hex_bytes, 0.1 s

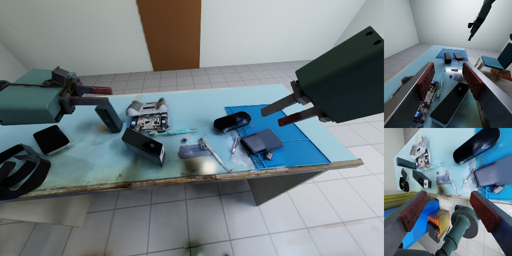R 179 200 201, -55 80 25, 83 55 6, 56. L -212 183 260, 94 25 25, 27 -6 -96, 37. Base. Camera 403, -1 76 65, 100 2 0

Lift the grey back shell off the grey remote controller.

8008008008008008005C38008008008008008009738357DE814
